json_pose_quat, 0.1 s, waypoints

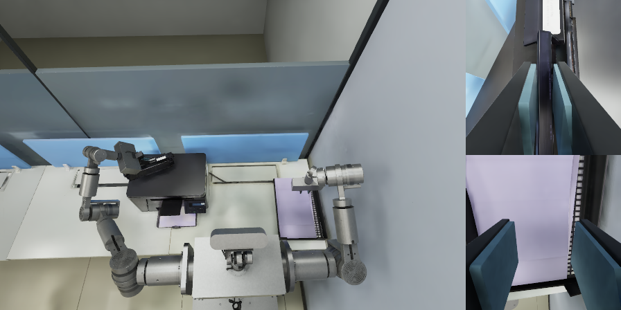R 410 -394 222, 9 -14 -99, -6 -99 14, 33. L 530 440 386, 29 -54 -79, -92 -38 -8, 9. Camera -103 21 1447, 53 -2 -85, -3 -100 0
{"right": {"position": [0.410, -0.394, 0.222], "rotation": [0.071, 0.996, -0.026, 0.047], "gripper": 0.033}, "left": {"position": [0.530, 0.440, 0.386], "rotation": [0.146, 0.778, -0.539, 0.289], "gripper": 0.009}}

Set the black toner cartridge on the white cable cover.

{"right": {"position": [0.410, -0.395, 0.222], "rotation": [0.075, 0.996, -0.027, 0.046], "gripper": 0.034}, "left": {"position": [0.530, 0.440, 0.387], "rotation": [0.148, 0.776, -0.538, 0.293], "gripper": 0.000}}
